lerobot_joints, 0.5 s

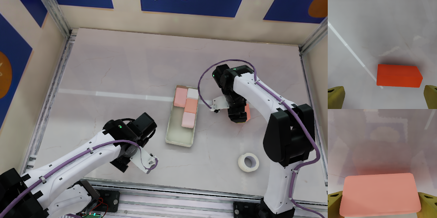R joints 21 129 100 -74 27 -65, 381 -241 34, -3 -49 -87, 100 0 -3, 66. L joints -40 79 50 -61 -3 81, 168 177 65, 3 4 -100, -87 50 0, 85. Camera 40 59 802, 38 2 -92, 8 -100 1
{"right_j1.pos": 21.0, "right_j2.pos": 128.9, "right_j3.pos": 99.9, "right_j4.pos": -74.0, "right_j5.pos": 26.9, "right_j6.pos": -65.5, "right_grip.pos": 71, "left_j1.pos": -39.6, "left_j2.pos": 78.6, "left_j3.pos": 49.6, "left_j4.pos": -60.7, "left_j5.pos": -3.0, "left_j6.pos": 81.2, "left_grip.pos": 91}

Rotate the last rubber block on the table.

{"right_j1.pos": 20.6, "right_j2.pos": 129.9, "right_j3.pos": 100.7, "right_j4.pos": -73.7, "right_j5.pos": 30.0, "right_j6.pos": -64.9, "right_grip.pos": 55, "left_j1.pos": -39.2, "left_j2.pos": 74.5, "left_j3.pos": 44.9, "left_j4.pos": -59.8, "left_j5.pos": -5.7, "left_j6.pos": 85.1, "left_grip.pos": 92}
